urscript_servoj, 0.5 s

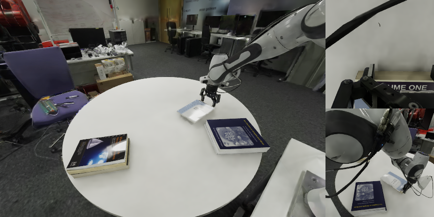R joints -46 56 26 -89 -25 137 -100, 628 -269 12, 0 7 -100, -100 3 0, 87. Camera 228 464 562, 63 -50 -60, -64 -77 -3
servoj([-0.8082, 0.9715, 0.4570, -1.5493, -0.4366, 2.3889, -1.7441])
rq_move(1)

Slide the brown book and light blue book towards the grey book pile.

servoj([-0.7763, 0.9363, 0.4678, -1.6267, -0.4418, 2.4314, -1.6812])
rq_move(0)
